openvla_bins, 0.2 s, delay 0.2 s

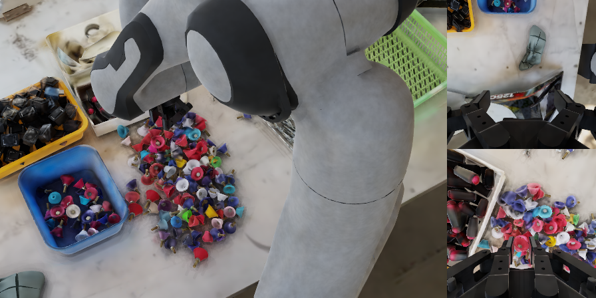R -111 -58 1221, -1 53 85, 79 52 -32, 20. L -436 81 875, -3 53 85, 51 74 -44, 85. Camera 1093, 0 -53 -85

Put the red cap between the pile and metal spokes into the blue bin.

113 143 117 128 129 127 0 128 128 128 128 128 128 255
